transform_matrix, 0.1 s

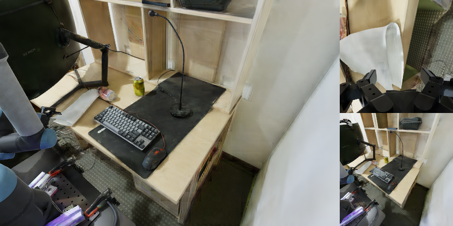R 289 369 20, 68 18 -71, -68 -19 -71, 78. Camera 105 -479 649, 62 43 -66, 58 -81 1
matrix: 0.260 -0.682 0.683 0.289 -0.966 -0.186 0.181 0.369 0.004 -0.707 -0.707 0.020; gripper: 0.078

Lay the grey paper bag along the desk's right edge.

matrix: 0.261 -0.681 0.684 0.294 -0.965 -0.185 0.185 0.371 0.001 -0.708 -0.706 0.017
